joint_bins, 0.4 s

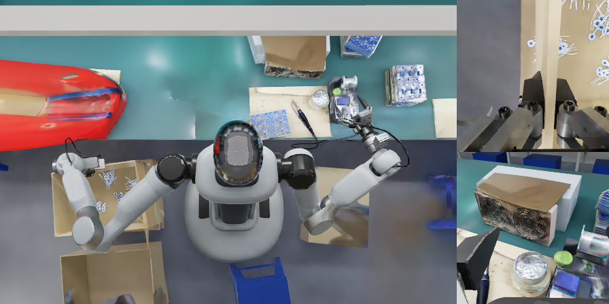R joints -92 72 104 117 24 -30 -81, 296 -449 224, 89 37 -26, 39 -92 0, 98. L joints 148 -40 -90 -96 17 -24 56, 52 656 -66, 6 1 -100, -99 -16 -6, 5. Camera -121 24 1600, 15 0 -99, 0 -100 0

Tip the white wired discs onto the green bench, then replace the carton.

128 128 128 128 128 128 128 255 145 86 77 111 95 120 148 0
